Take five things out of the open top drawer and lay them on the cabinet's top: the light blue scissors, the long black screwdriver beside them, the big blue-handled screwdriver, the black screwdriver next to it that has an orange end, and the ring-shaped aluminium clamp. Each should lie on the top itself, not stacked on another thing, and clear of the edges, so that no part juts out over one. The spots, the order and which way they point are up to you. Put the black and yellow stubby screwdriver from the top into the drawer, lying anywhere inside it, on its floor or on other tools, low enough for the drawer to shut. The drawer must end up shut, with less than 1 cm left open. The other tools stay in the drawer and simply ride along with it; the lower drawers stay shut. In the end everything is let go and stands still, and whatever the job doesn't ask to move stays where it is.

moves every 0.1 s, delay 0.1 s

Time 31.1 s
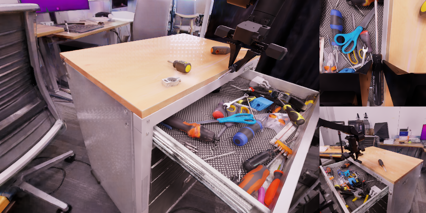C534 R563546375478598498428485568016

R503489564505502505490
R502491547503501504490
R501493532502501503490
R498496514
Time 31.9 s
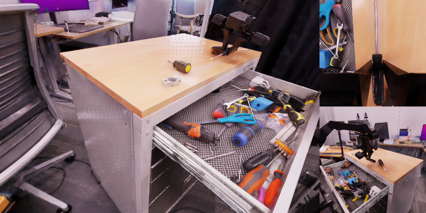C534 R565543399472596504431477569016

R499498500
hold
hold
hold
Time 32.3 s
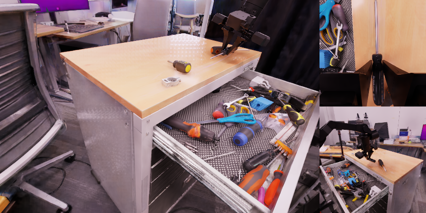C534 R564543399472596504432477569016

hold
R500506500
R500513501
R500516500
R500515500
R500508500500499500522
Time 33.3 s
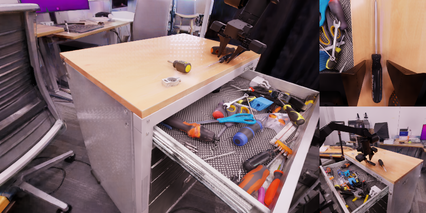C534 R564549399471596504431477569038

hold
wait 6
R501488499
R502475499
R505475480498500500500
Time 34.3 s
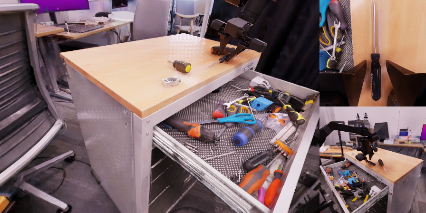C534 R564546399472596504431477569037

R508485461495500499500
R508501445493501498500
R509510439492501498500
R509521438492501498507
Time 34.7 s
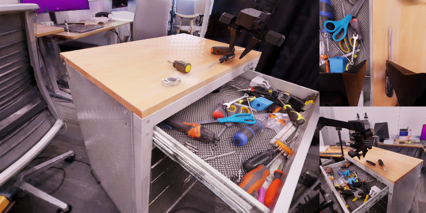C534 R567541383474596498431483571037

R509525440492501498507
R509531443492501498507
R509534444492501499500
R509535448492501499500
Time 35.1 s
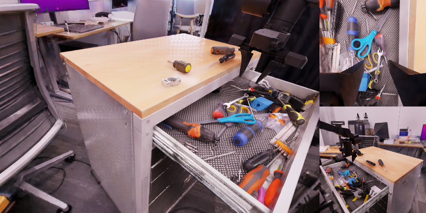C534 R571550361476597489432492573045

R508534451492501499500
R507526464494501499505
R505518475496501499505
R502508489
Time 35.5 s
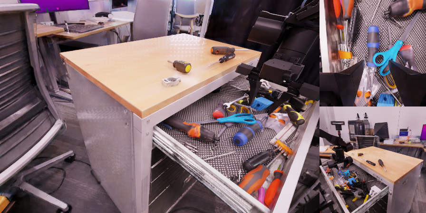C534 R575564342478595479433501574048

R500502496
hold
hold
hold
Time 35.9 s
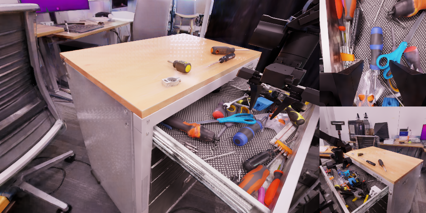C534 R575565340478595479433501574049

hold
R492507494502500498500
R484514488504501495500
R481519486505502494500
R482521488505502495500
R488521493503502497500
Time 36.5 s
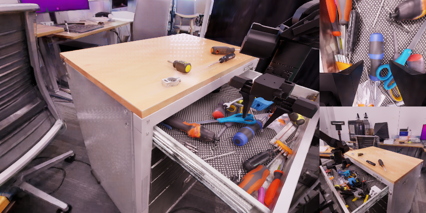C534 R570569336483597483434502575049

R495519497
R499517500
R500516500
R500510500500499500460
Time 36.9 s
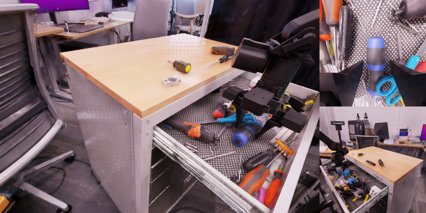C534 R567577334485598486435501576049

R500504500500500500460
R500500500500500500465
R500500500500500500468
R500500500500500500468
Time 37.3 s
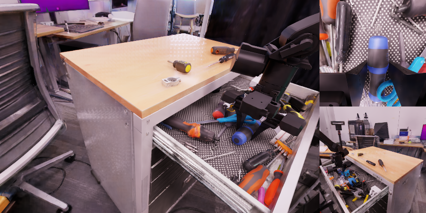C534 R567579334486598486435501576033

R500500500500500500468
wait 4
R495493495496500505490
R489486491492500510490
R480487484493500508490
R474491478497500504490
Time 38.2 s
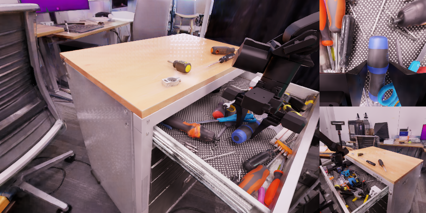C534 R566577332479596481435501576033

R473490476
R475487478499500502490
R487473495499502502490
R498460511500504502490
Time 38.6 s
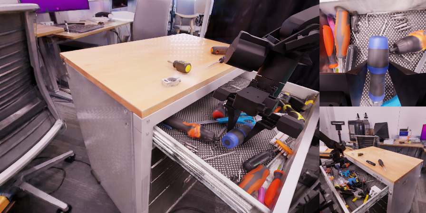C534 R555572324475594478435500576033

R510459536503508504490
R518466551504511506490
R521470559505513506490
R521470558504513506490
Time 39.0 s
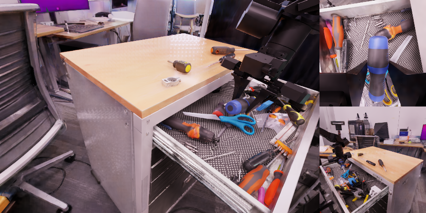C534 R559557338467593485445494584033

R520469557504513506490
R521469559504513506490
R520471560505513506490
R518472560505513506490
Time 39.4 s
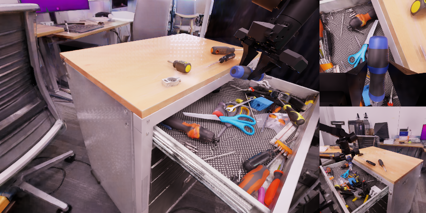C534 R567545362458591497463486592033

R516477563504513506490
R514481564504513506490
R511486566504513507490
R509489567505513507490
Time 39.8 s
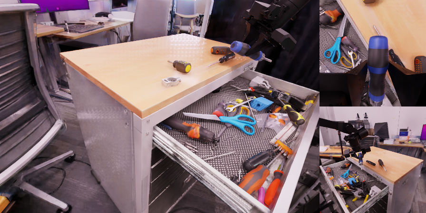C534 R573537387451587511482478596033

R507491568504513506490
R507492568504513506490
R507492568504513506490
R507492569505513507490
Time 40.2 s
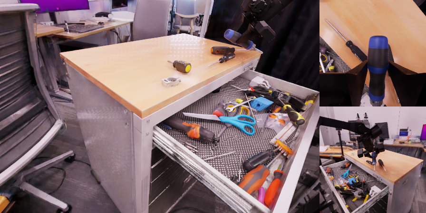C534 R576535414447581525501472596033

R506492566505512506490
R506493564504512506490
R504494547503509504490
R504495532502506503490
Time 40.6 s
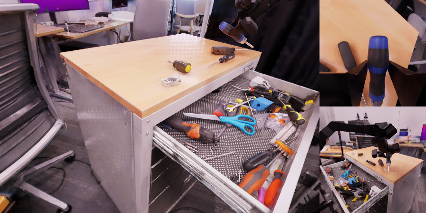C534 R578533439447575538520467592033

R501498515501503502490
R500499504
hold
hold
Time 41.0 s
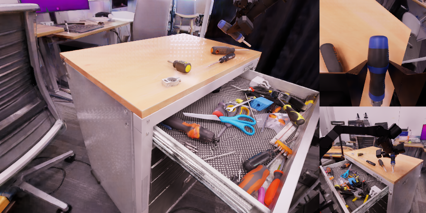C534 R579533445447574541524467591033

hold
hold
R500507500
R500515501
R500521501
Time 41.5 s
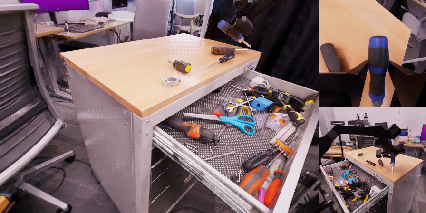C534 R579534445447574542524466591033

R500520500
R499519500
R500520500
R500521500
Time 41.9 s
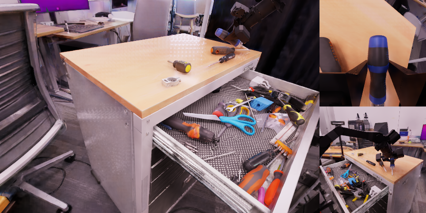C534 R578542445446573542524466591033

R500519500
R500511500500500499521
R501505500499500499521
R500501500500500500520
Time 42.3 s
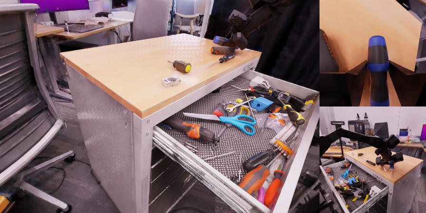C534 R579547445447574542524466591042

hold
hold
hold
hold
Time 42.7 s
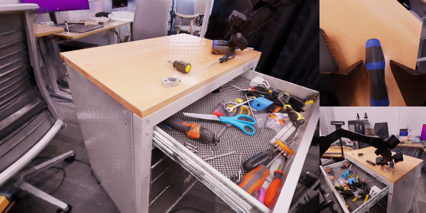C534 R579547445446574542524466591053

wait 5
R501487498
R503474496
R499465480499499499500
R494466464498498499500
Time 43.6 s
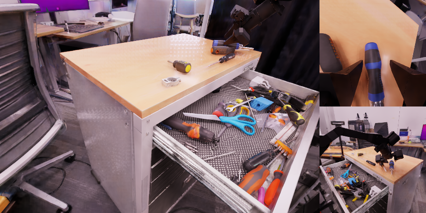C534 R579541443447574541524466591053

R488482447497497498495
R486496439496497498495
R485509436496497497495
R484513436496497498500
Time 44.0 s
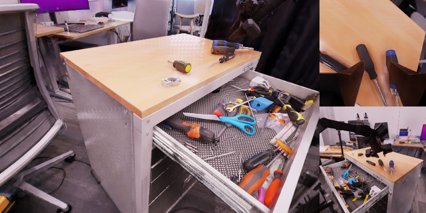C534 R575535422447577536519470593046

R485518437496497498495
R485519437496497498500
R485519438497497498500
R485518438497497498500
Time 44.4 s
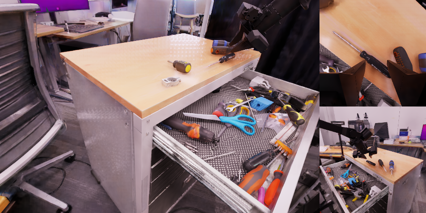C534 R568541397448580530514474595041

R485519437496497498495
R485520437496497498495
R485524439496497498494
R486528441496497498500
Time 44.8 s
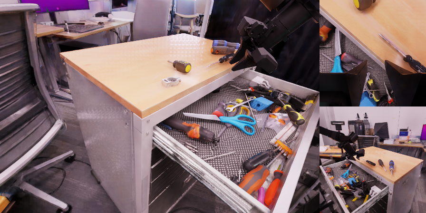C534 R562548371449583523508478597034

R487533446497498498495
R488535450497498498500
R491527465498498498500
R495520477
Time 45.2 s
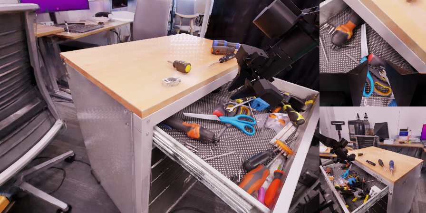C534 R558561350451585518505482598031

R498509491
R499503497
hold
hold
